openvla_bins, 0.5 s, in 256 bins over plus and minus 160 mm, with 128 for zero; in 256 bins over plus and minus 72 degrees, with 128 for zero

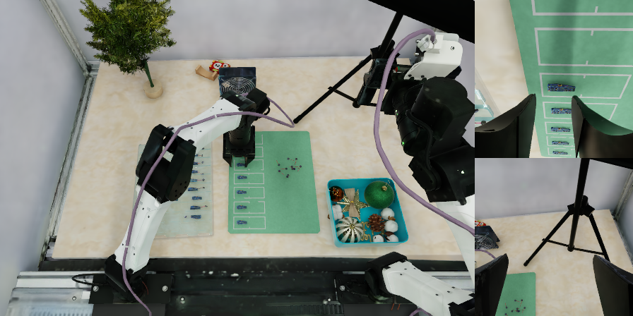R 295 -153 689, 7 -81 58, 100 8 -2, 86. L 4 9 1061, -1 38 92, 100 1 1, 39. Camera 959, -2 -49 -87

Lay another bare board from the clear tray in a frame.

128 128 128 128 128 128 255 91 155 110 127 127 127 116
